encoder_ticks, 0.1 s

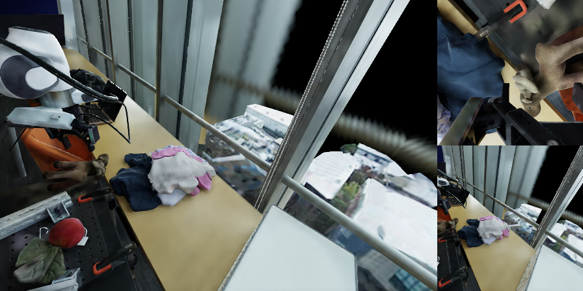R joints 56 -19 -23 -166 -20 155 -3, 292 224 169, 10 7 -99, -82 57 -4, 72. Camera 310 -425 578, 60 62 -51, 78 -59 21
2686,1835,1792,155,1820,3808,2009,72

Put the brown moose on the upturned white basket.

2757,1879,1765,146,1896,3871,1960,72
